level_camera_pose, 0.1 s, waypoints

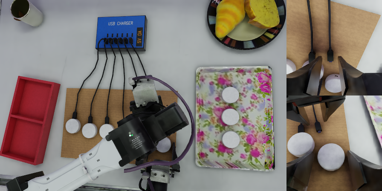R -72 679 -77, 8 25 97, 100 0 -8, 65. L -96 666 5, -9 91 41, 98 0 21, 30. Camera 705, -19 98 11, 98 19 0
R482670231508525597600500492065 L476667251491591541598500521030

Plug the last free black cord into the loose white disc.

R482670231508525597600500492066 L476670251491591540598500521030
